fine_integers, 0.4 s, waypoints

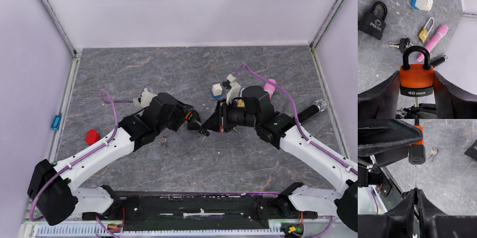R 235 -28 208, 36 82 -44, 53 -57 -63, 5. L 283 37 200, 71 -35 -61, 42 -48 77, 42. Camera -160 37 979, 47 3 -88, 0 -100 -3
23459,-2780,20783,-20741,-4003,-7537,459,28294,3717,19987,21115,9798,7228,4197

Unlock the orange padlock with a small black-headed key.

23537,-2891,20709,-20702,-4614,-7905,0,28226,3751,19794,21136,9855,7259,2872
